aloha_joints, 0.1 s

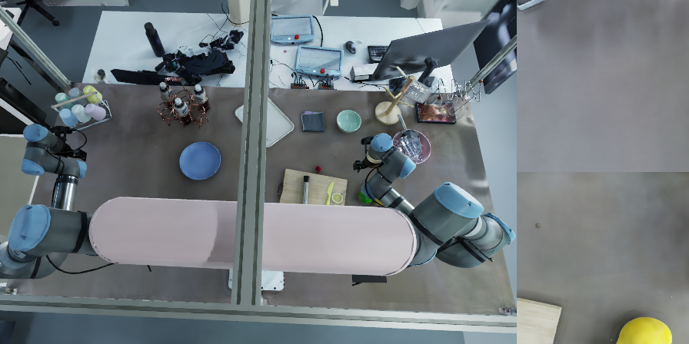R joints 56 -92 117 -91 119 37, 431 -529 155, 0 -12 -99, 7 -99 12, 88. L joints -93 -81 -92 -99 -135 0, 432 891 196, 5 3 -100, 3 -100 -3, 88. Camera -142 -28 1608, 35 2 -94, 3 -100 -1
[-1.630, -1.414, -1.603, -1.725, -2.352, -0.005, 1.00, 0.973, -1.603, 2.044, -1.588, 2.082, 0.640, 1.00]

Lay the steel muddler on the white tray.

[-1.630, -1.414, -1.603, -1.725, -2.352, -0.005, 1.00, 0.751, -1.562, 2.174, -1.640, 1.982, 0.938, 1.00]
